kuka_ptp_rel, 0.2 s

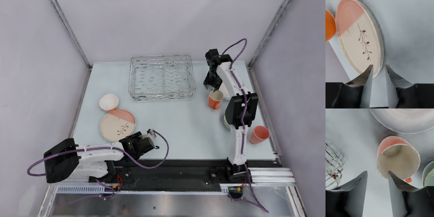R joints 11 125 122 -72 15 39, 450 -240 139, 29 -20 -94, -50 -87 3, 36. L joints -65 69 24 -30 -46 3, 181 217 47, 74 14 -65, -54 -44 -71, 21. Camera -176 11 955, 52 2 -86, 1 -100 -2

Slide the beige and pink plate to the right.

R: PTP_REL {A1 0.05, A2 -0.44, A3 -3.25, A4 2.81, A5 -0.04, A6 0.00}
R: GRIP(35.2)
L: PTP_REL {A1 1.90, A2 1.82, A3 -2.43, A4 5.86, A5 0.46, A6 2.56}
L: GRIP(21.0)
